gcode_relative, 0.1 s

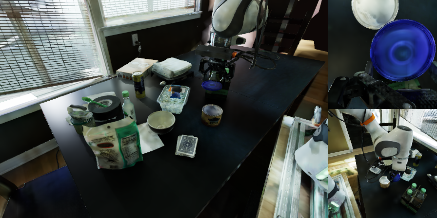R 417 -142 139, -1 2 -100, 100 4 -1, 84. Camera 192 502 480, 51 -63 -59, -79 -61 -4

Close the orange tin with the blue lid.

G91 G1 X-0.2 Y0.6 Z-4.1 A0.0 B0.0 C0.0 S72.0
